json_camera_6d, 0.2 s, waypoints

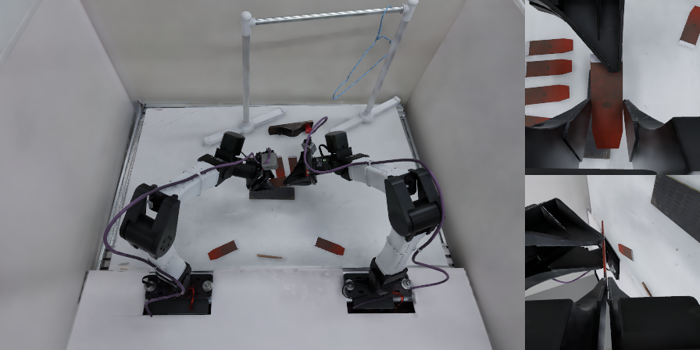R 80 18 959, -93 16 33, 37 46 81, 2. L 30 19 957, 89 20 41, 2 87 -49, 33. Camera 978, 0 -50 -87
{"right": {"position": [0.080, 0.018, 0.959], "rotation": [0.024, -0.872, 0.489, 0.366, 0.462, 0.808], "gripper": 0.002}, "left": {"position": [0.030, 0.019, 0.957], "rotation": [0.454, -0.442, -0.774, 0.022, 0.874, -0.486], "gripper": 0.033}}

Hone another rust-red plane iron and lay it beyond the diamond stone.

{"right": {"position": [0.079, 0.010, 0.958], "rotation": [0.028, -0.882, 0.470, 0.358, 0.448, 0.819], "gripper": 0.000}, "left": {"position": [0.030, 0.018, 0.957], "rotation": [0.454, -0.439, -0.775, 0.025, 0.876, -0.481], "gripper": 0.000}}
